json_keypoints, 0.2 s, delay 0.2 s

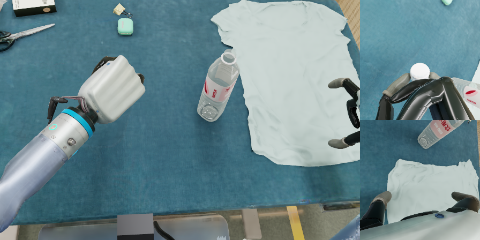R 309 -394 183, 44 38 -81, 89 -3 46, 100, tips -5 72 141, -10 161 142, -27 84 109, -35 82 78, -49 87 64. L 381 38 181, 43 -16 -89, 51 -77 38, 28, tips 22 89 119, 45 116 141, 49 71 97, 49 79 70, 61 81 55. Camera -3 2 722, 49 -13 -86, -8 -99 11
{"right": {"points": [256.8, -439.8, 281.0, 256.1, -392.1, 155.6, 362.4, -395.4, 211.2], "thumb": [-5.5, 71.6, 140.8], "index": [-10.1, 160.5, 142.0], "middle": [-27.2, 84.0, 108.6], "ring": [-35.4, 82.5, 77.9], "little": [-49.5, 86.5, 64.0]}, "left": {"points": [328.9, 57.1, 287.4, 392.8, 19.9, 190.0, 368.7, 56.7, 171.7], "thumb": [22.1, 88.8, 118.8], "index": [45.3, 116.4, 141.2], "middle": [48.8, 70.7, 97.5], "ring": [49.4, 79.3, 70.1], "little": [60.5, 81.5, 54.8]}}

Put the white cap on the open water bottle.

{"left": {"points": [333.9, 14.5, 306.3, 400.4, -11.1, 209.2, 393.4, 6.1, 201.9], "thumb": [22.1, 88.8, 118.9]}}
